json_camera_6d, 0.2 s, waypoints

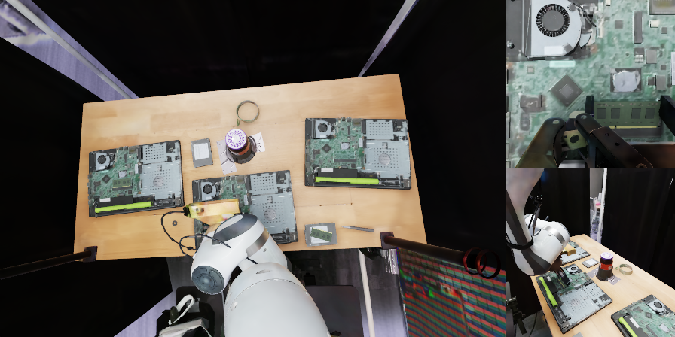R -77 148 819, 4 -21 98, 99 -10 -6, 67. Camera 861, -8 -17 -98
{"arm": {"position": [-0.077, 0.148, 0.819], "rotation": [-0.115, -0.972, -0.206, 0.993, -0.105, -0.059], "gripper": 0.067}}

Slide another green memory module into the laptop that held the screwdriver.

{"arm": {"position": [-0.077, 0.148, 0.819], "rotation": [-0.115, -0.971, -0.208, 0.993, -0.104, -0.061], "gripper": 0.050}}
